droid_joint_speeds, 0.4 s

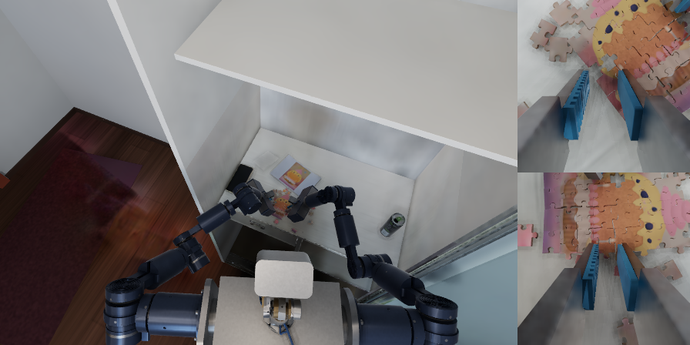R joints -58 103 85 -65 17 83 -52, 508 -60 19, 17 45 -88, 89 -45 -6, 15. L joints -126 -108 141 -58 -19 66 9, 541 22 19, 27 -40 -88, -87 -49 -5, 22. Camera -83 37 1326, 51 3 -86, 5 -100 -1

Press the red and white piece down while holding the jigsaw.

[-0.22, 0.05, -0.18, -0.51, -0.18, 0.12, 0.31, 0.83, 0.00, 0.00, 0.00, 0.00, 0.00, 0.00, 0.00, 0.77]
